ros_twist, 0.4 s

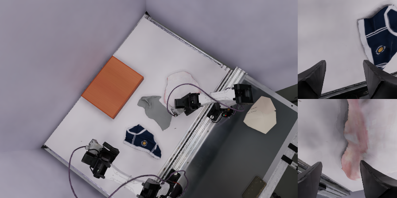R 169 -214 42, 4 -8 -100, 93 -37 7, 59. L 381 324 145, 21 -27 -94, -7 -96 26, 59. Camera 263 128 1394, 10 -15 -98, -82 -57 0

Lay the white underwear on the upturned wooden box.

right_twist: {linear: {x: 0.000, y: -0.001, z: -0.038}, angular: {x: 0.00, y: -0.01, z: 0.00}}
right_gripper: {position: 0.058}
left_twist: {linear: {x: 0.000, y: 0.000, z: 0.000}, angular: {x: 0.00, y: 0.00, z: 0.00}}
left_gripper: {position: 0.058}
